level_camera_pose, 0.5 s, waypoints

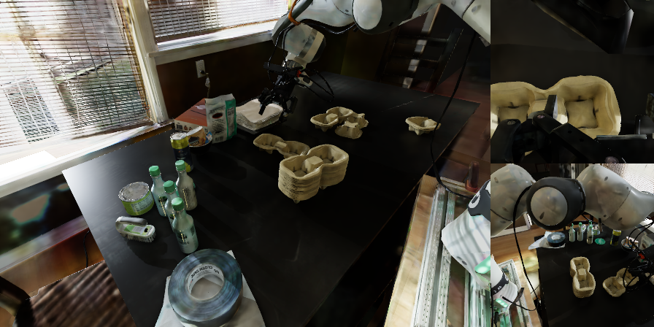R 80 407 858, -44 76 -48, -77 -5 64, 88. Camera 540, -2 58 81, 100 4 0
R520602464456576452423495564088

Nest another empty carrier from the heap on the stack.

R521601462459576449422499562088
